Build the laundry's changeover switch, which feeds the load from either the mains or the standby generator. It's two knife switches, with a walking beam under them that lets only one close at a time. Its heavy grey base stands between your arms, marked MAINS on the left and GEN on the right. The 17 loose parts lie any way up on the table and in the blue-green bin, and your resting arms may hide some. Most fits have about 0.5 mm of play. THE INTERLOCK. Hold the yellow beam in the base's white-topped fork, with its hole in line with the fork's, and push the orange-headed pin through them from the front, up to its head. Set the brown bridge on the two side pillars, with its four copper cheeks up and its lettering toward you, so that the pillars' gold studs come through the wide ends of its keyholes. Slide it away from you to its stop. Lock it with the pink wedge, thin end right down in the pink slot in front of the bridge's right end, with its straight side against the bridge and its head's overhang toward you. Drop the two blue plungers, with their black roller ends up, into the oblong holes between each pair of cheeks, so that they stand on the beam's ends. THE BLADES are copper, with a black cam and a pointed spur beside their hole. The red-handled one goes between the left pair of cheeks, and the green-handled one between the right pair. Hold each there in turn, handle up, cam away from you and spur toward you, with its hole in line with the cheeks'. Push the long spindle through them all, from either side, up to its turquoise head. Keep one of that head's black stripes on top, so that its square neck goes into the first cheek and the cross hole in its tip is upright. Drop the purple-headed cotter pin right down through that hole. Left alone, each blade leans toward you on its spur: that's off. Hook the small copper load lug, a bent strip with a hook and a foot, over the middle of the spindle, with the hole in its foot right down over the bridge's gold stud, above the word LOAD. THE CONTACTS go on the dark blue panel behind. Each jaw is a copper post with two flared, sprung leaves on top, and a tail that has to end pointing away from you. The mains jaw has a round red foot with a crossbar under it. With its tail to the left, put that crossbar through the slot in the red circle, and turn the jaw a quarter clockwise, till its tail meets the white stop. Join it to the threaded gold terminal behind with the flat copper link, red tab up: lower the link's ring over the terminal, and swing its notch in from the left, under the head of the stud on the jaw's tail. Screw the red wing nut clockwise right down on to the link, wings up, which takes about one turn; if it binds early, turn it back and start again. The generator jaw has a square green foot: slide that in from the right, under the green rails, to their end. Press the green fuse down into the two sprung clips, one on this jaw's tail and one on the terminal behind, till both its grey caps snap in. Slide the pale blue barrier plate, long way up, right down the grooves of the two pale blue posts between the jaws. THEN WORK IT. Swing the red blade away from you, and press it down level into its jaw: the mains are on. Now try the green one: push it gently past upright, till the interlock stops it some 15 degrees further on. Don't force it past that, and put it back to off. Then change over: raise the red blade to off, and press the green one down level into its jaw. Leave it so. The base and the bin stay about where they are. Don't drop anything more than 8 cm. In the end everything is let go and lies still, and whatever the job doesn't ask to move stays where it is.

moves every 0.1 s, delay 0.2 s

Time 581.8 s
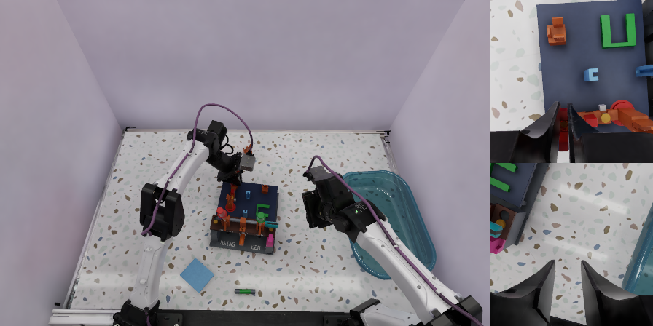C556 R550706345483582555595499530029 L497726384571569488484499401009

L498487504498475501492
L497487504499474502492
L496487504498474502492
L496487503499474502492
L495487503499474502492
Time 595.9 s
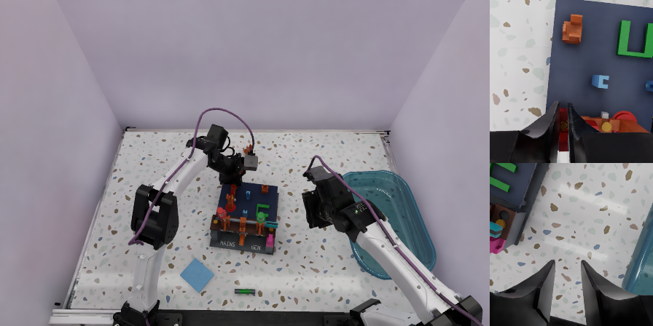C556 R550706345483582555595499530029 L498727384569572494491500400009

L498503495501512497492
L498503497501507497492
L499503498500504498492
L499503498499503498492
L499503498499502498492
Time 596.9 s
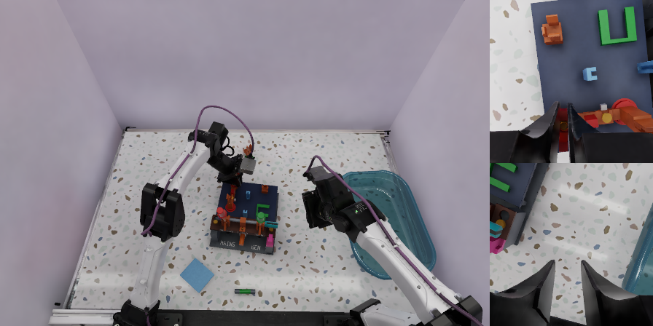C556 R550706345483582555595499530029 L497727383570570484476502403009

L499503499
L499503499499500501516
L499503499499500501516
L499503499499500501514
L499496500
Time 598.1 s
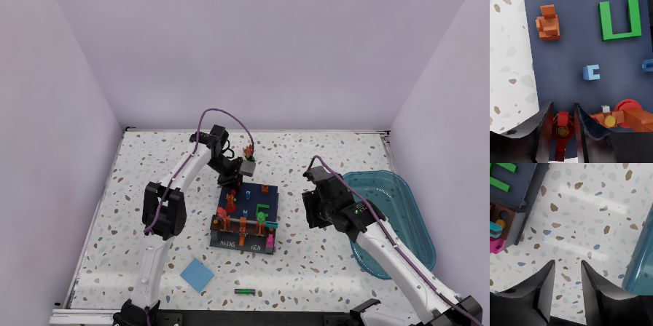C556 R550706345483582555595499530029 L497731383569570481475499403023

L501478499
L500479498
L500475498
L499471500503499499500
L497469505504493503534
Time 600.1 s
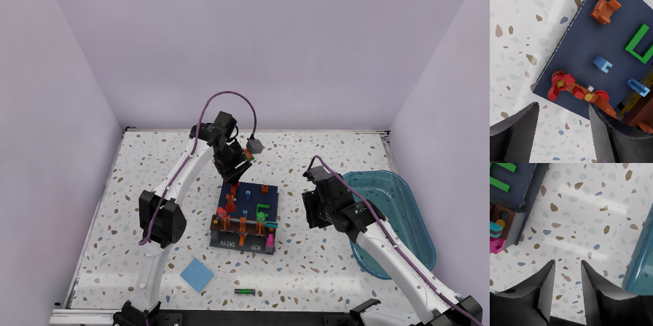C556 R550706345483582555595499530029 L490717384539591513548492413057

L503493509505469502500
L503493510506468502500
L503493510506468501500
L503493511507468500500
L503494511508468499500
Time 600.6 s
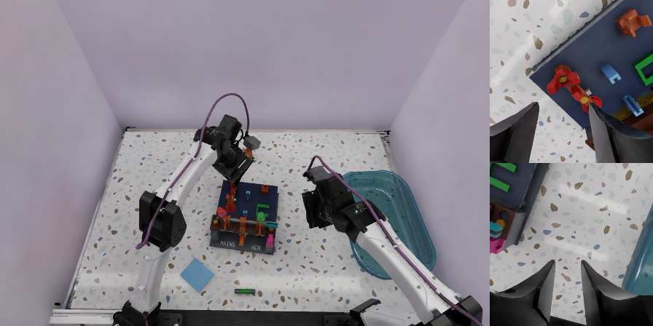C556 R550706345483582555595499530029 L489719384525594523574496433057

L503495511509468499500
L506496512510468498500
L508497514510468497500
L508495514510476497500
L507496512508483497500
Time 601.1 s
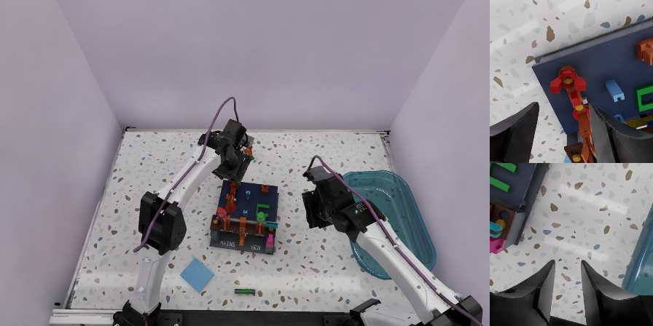C556 R550706345483582555595499530029 L489721384513594532592500461057

L505498510507489498500
L505500507506493498500
L505502505505495499500
L506501505505496498500
L507496507506497498500
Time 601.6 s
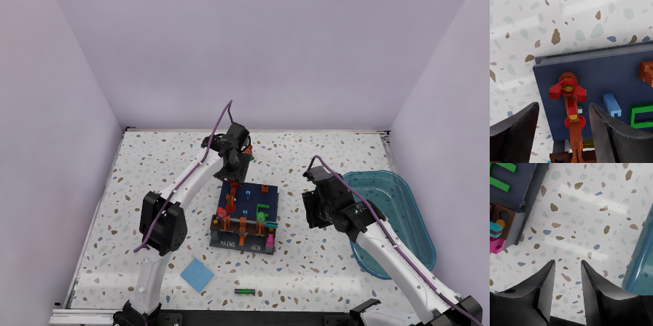C556 R550706345483582555595499530029 L489724385508594534596501473057

L507494508507497498500
L507492508507498498500
L507492508507498498500
L506492507506498498500
L506491507506498498500
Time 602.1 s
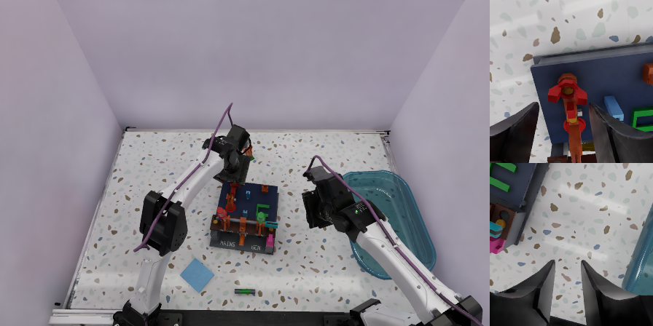C556 R550706345483582555595499530029 L489725385508594534597501474057

L505491506506498498500
L504493505505499499500
L502496503503499499500
L500499503
L499502501
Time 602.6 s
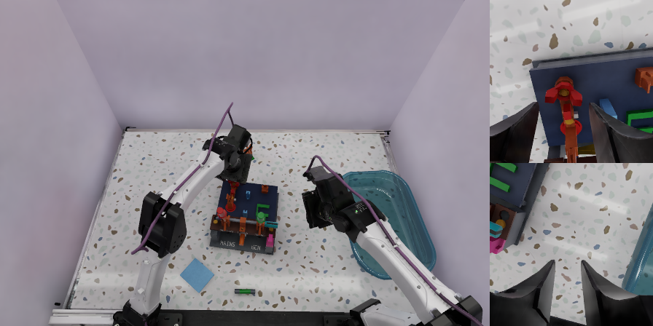C556 R550706345483582555595499530029 L491723386509591540597501475057

L498503499
L498503499
L498503499
L499503499
L499503499
L500503499
L500502499
L500503499
L500502499
L500502499
L500502499
L500502499
L500502499
L500502499
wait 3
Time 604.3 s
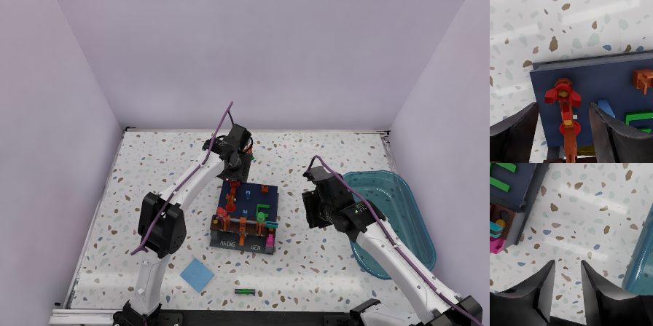C556 R550706345483582555595499530029 L491723386509591540597501476057

L501504501500505500500
L501507501500509500500
L501509501500513500500
L501512502501515500500
L501510504501512500500
L500508506502508499500
L500503507503505499500
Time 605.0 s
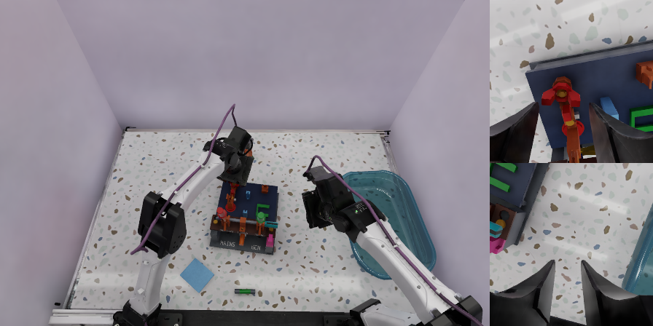C556 R550706345483582555595499530029 L491726385512592536594501466057

L500503506503503499500
L499502505502503499500
L500500505502502499500
L500499505502502499500
L499499505
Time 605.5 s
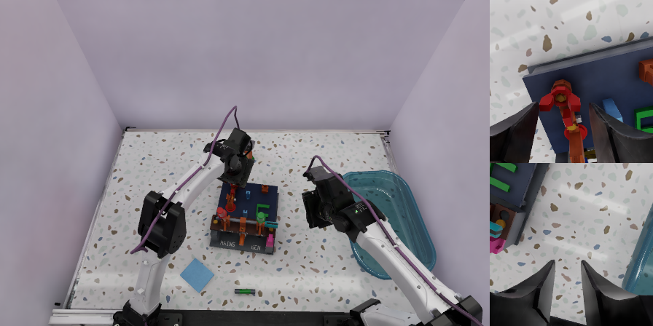C556 R550706345483582555595499530029 L491727385513592536593501463057

L499499505
L499499503
L499499502
hold
hold
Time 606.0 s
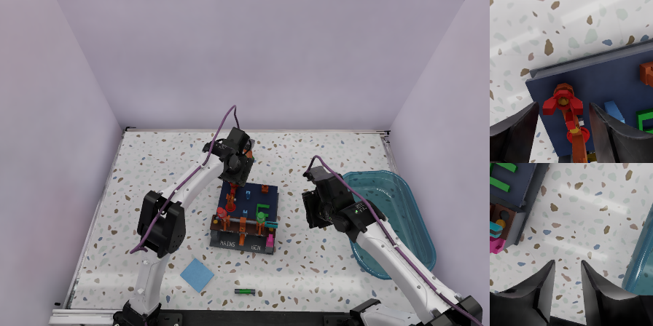C556 R550706345483582555595499530029 L491727387514592538592501462057

hold
L500499499500500500460
L500499499500500500460
L500499499500500500460
L500499499500499500460
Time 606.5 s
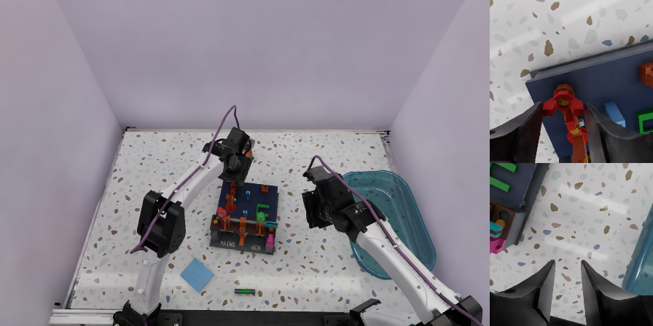C556 R550706345483582555595499530029 L491727387515591538592501461041

L500499499500499500460
L500499499500499500460
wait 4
L500498496498506501490
L501497492495512502490
L502499494494517502490
L503501496494521502490
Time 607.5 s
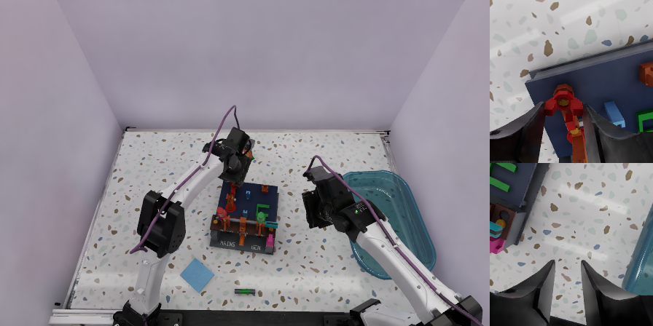C556 R550706345483582555595499530029 L491727387515592537591501459041

L503502498494520502490
L503502497496524501490
L502502497497526501490
L502502496498529501490
L502501496498530501490
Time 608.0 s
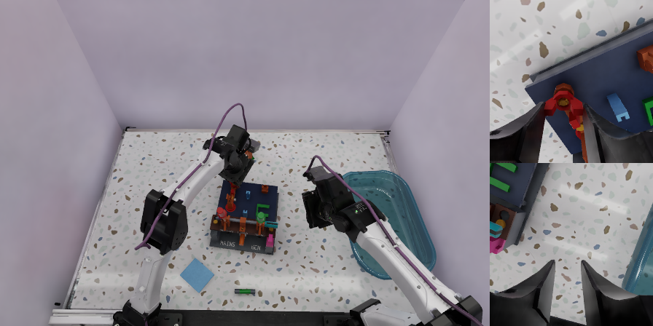C556 R550706345483582555595499530029 L491727386520593531581502441041

L502501496497531501490
L501501495497532501490
L501501495497532501490
L501500494498532500490
L500501496498530501490
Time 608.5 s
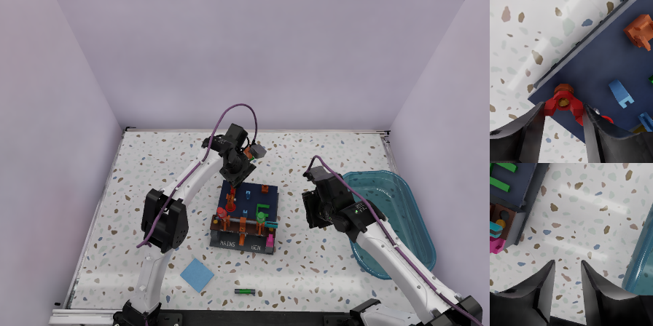C556 R550706345483582555595499530029 L492727386528593523557503418041

L500501498498528501490
L500501498498522501490
L500502499498516500490
L499502499498510499490
L499502500498506499490
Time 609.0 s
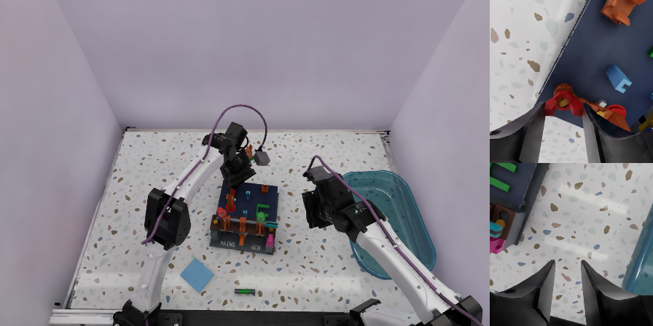C556 R550706345483582555595499530029 L492728385532594514533503406041

L499502500498504499490
L499502500498503499490
L499502500498503499490
L499502500498502499490
hold
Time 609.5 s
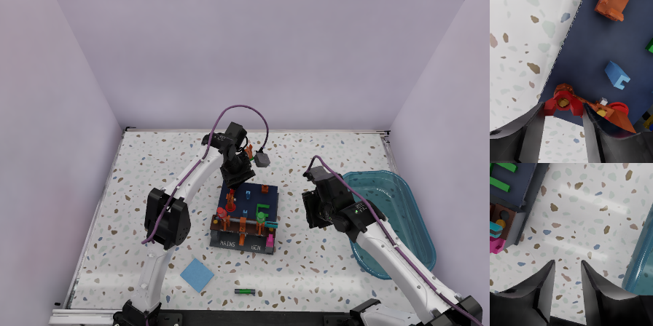C556 R550706345483582555595499530029 L492728385533594513529503404041

hold
hold
hold
hold
hold
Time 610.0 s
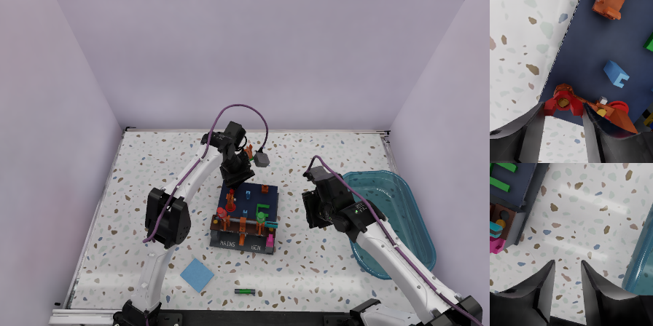C556 R550706345483582555595499530029 L492728385534593511528501404041

L499502500499500501516
L500501500500500501516
L499501500500500501515
L500502499
L501502499
L501502499
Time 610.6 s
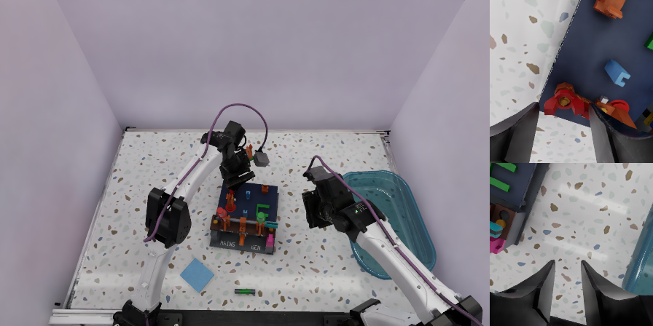C556 R550706345483582555595499530029 L491727386534594511528501404056

hold
L501499499
L501496499
L501492499
L501490499
L502486499
L501486499
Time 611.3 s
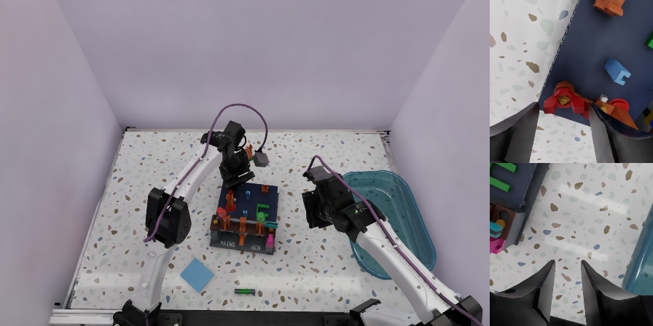C556 R550706345483582555595499530029 L491727385533594511528501404056

L500483498500499500500
L499481498500498500500
L498481500502492502500
L497484502502485503500
L496488502502478504469
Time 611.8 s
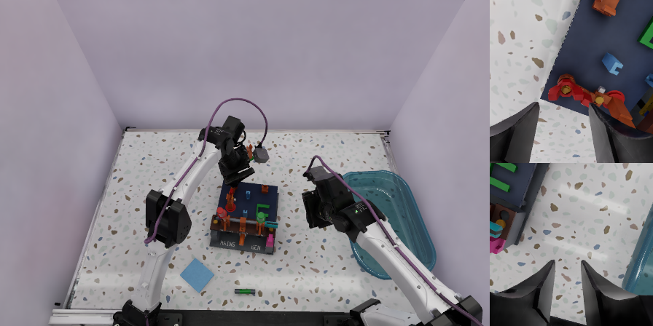C556 R550706345483582555595499530029 L491720386533593514529504404056

L496486502503474504469
L499486502504472503477
L501484502505470502500
L502481503507469500500
L502479505508469499500
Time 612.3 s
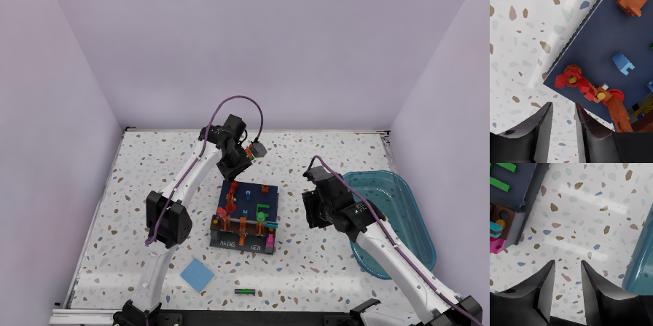C556 R550706345483582555595499530029 L488720386521596520552507415025

L503478507510469498500
L503476507512469497500
L504476508513469496500
L504476508514469495500
L505474510515469494500
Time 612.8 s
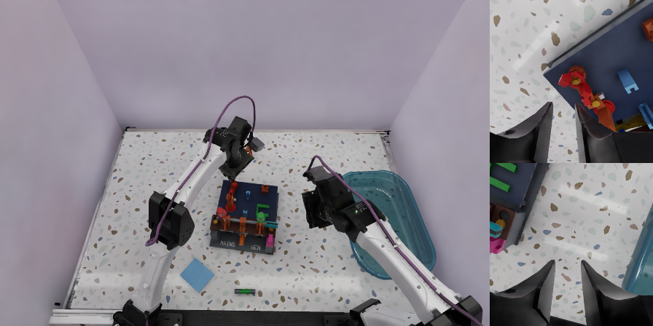C556 R550706345483582555595499530029 L487720386509595529576512436025

L505475510516469493500
L505476510517469492500
L505477510518469492500
L506477512519470491500
L507477514520470490500
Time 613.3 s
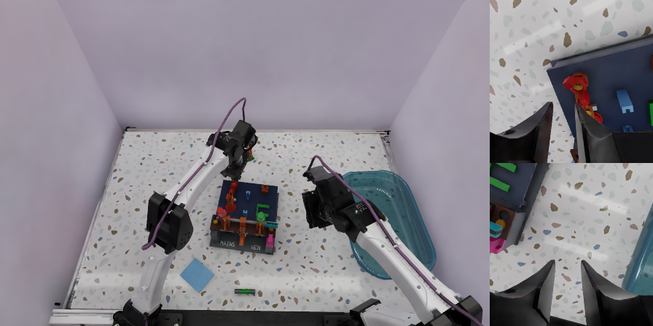C556 R550706345483582555595499530029 L487720387499592540592517464025

L506479513520470489500
L504480513521470489500
L504481513522471488500
L504481514522471488500
L505483514523471487500
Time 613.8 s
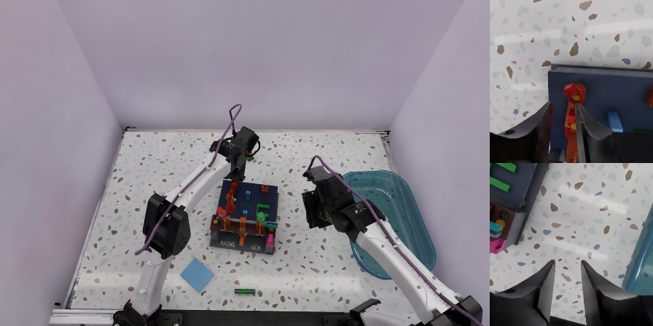C556 R550706345483582555595499530029 L487722388489586550599515496025

L506484514522473487500
L505483512519478489500
L505481511516485491500
L505480510513490493500
L503483506510493495500
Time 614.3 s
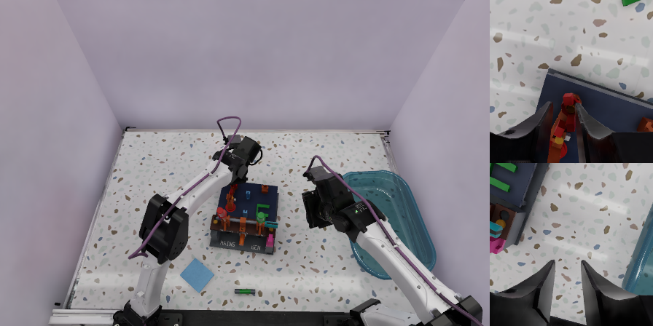C556 R550706345483582555595499530029 L488726389482580557597507522025

L503484505509495496500
L503486503508496497500
L503485503508496497500
L504482504508497497500
L503482503507497497500
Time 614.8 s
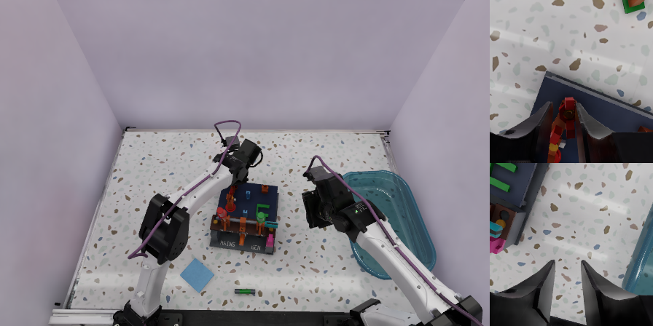C556 R550706345483582555595499530029 L488727390481579558597505525025

L503482503507497497500
L503482503507497497500
L503482503507497497500
L503482503506498497500
L502484504505498498500
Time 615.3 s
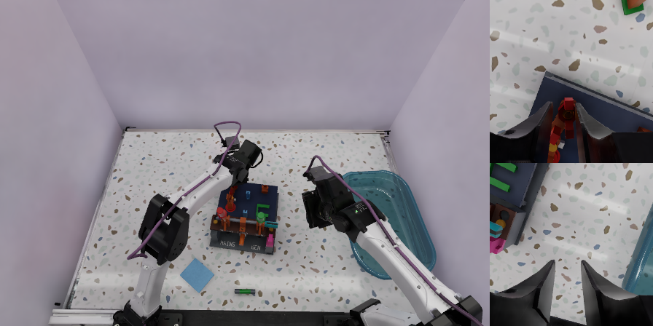C556 R550706345483582555595499530029 L488727389481578559596504526025

L500490504503499499500
L500497502
L500501502
hold
hold
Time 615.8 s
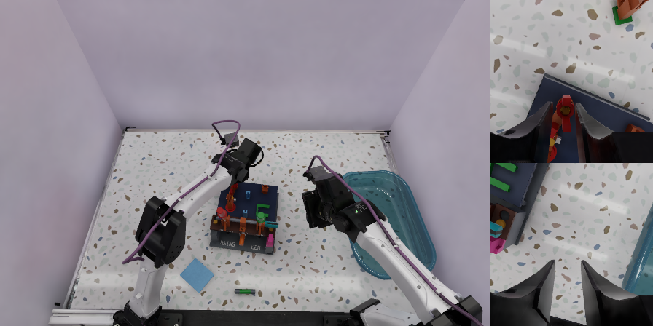C556 R550706345483582555595499530029 L488723390481576563596501528025

hold
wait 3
L500502500
L500504499
L500504499
L500504499
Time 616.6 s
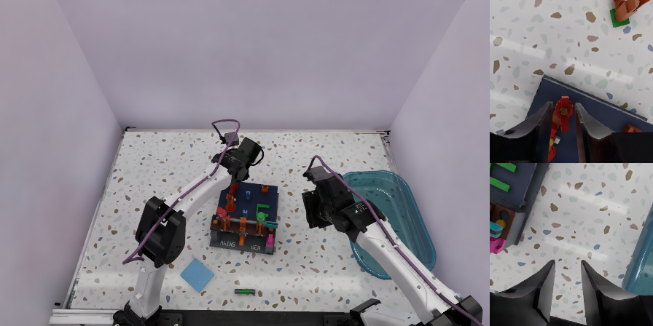C556 R550706345483582555595499530029 L489722391481575563596500528025

L500504499
L500504499
L500504499
L500504499
L500504499
L500507500
L500510500499502500500
L500512500
L501513500500503500500
L501513498499503500500
L500512498499503500500
L501511498
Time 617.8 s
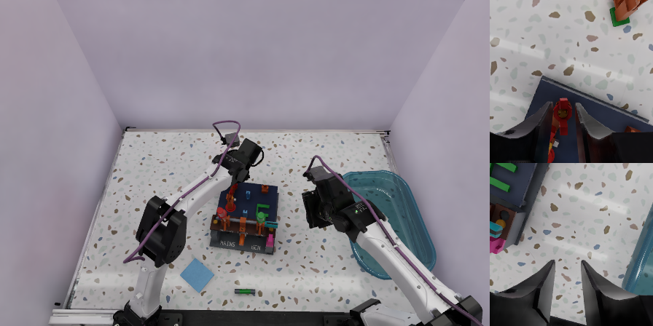C556 R550706345483582555595499530029 L489724391482575563596501527025

L500510498
L500509498
L500507498
L499506498
L499507497
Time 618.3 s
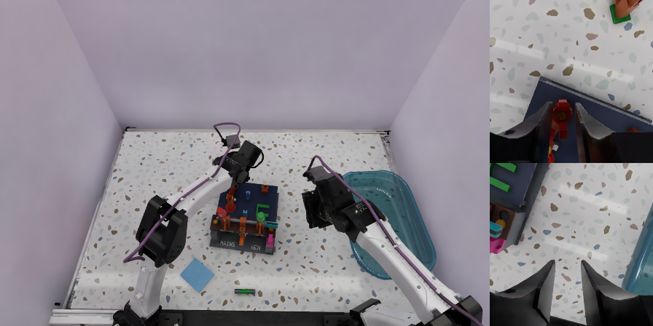C556 R550706345483582555595499530029 L489725391483575564597500526025

L499507497
L499505497
hold
hold
hold
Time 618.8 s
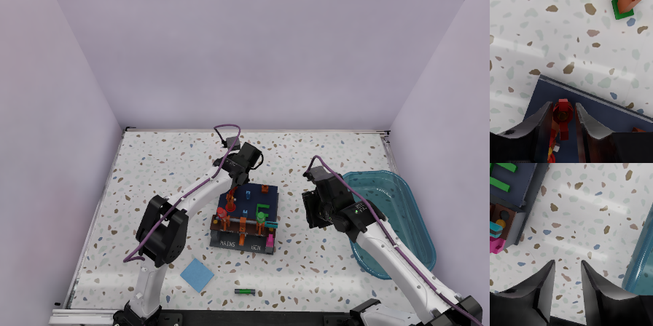C556 R550706345483582555595499530029 L489727390483576563597501525025

hold
L499498500
L499498500
L499498500
L499498500
L499498500
L499498500
L499497501
L500497501
L500497501
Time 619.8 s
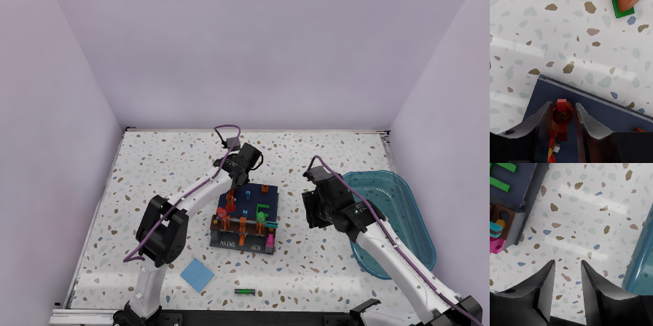C556 R550706345483582555595499530029 L489728390483576563597501525025

L500497501
L500497501
L500497501
L500497501
L500497501
L500497501501500500474
L500497500501500500474
L501498500500500500481
L502500496499500500492
L502500497499500500492
L502500497499500500492
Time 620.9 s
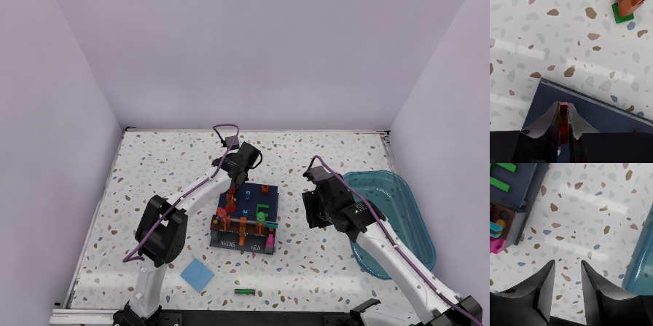C556 R550706345483582555595499530029 L489727391483575564597500525008

L500500497
L500500498
L500500498
L500500498
L500500498
L500500498
L500500498
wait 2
L506501500500507499492
L511502502500514498492
L512502502501522498492
L512501501501528498492
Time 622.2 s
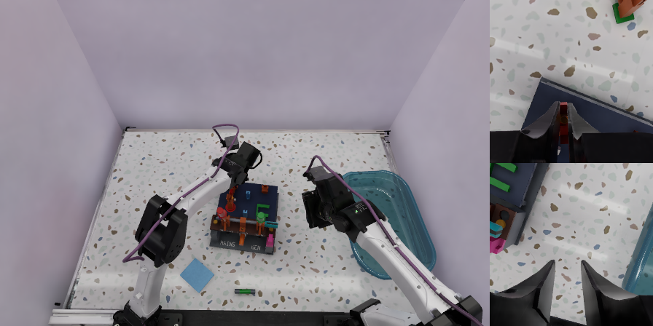C556 R550706345483582555595499530029 L489727391484575564597501524008

L512501500501531497492
L513500499501533498492
L513500498501534499492
L513500497501535499492
L512500496502535499492
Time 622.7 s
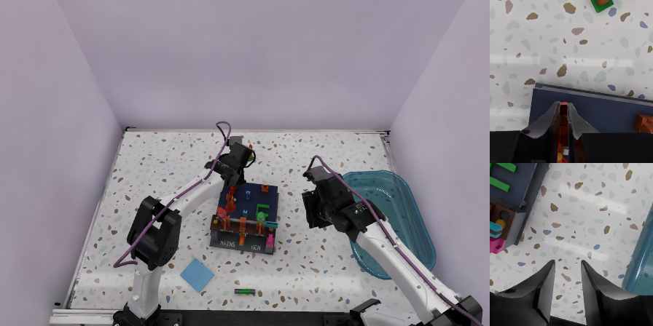C556 R550706345483582555595499530029 L490727391503576565600499497008

L512500495502535499492
L511500494502535499492
L511500493502536500492
L511499492502537499492
L500500500500500500492
